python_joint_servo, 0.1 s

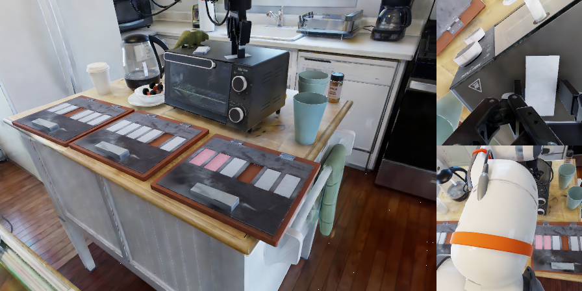R joints -30 44 28 -66 -20 105 38, 728 -166 218, -1 -1 -100, 67 75 -1, 47. Camera 1 -567 410, 71 47 -52, 54 -84 -3
arm.servo_j([-0.529, 0.775, 0.485, -1.155, -0.352, 1.839, 0.662])
arm.gripper.move(0.047)

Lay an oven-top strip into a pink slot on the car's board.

arm.servo_j([-0.539, 0.764, 0.493, -1.179, -0.348, 1.855, 0.660])
